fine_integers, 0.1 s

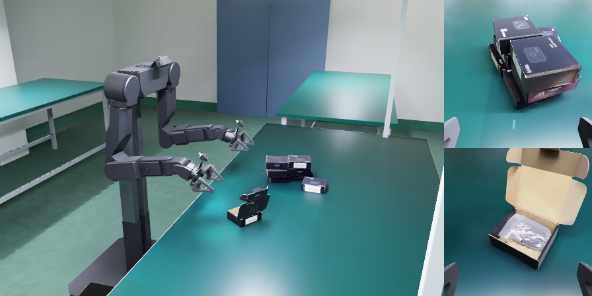R 441 -229 130, 93 -1 -36, -2 -100 -3, 99. L 446 234 143, 94 0 -35, 0 -100 0, 99. Camera 998 -1660 851, -33 88 -34, 94 35 0
44079,-22919,13002,-25761,559,-17709,9926,44614,23447,14329,-25777,-26,-17927,9876

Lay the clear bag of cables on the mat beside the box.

44453,-22846,12722,-26153,-34,-17128,9462,44614,23447,14329,-25777,-26,-17927,9876
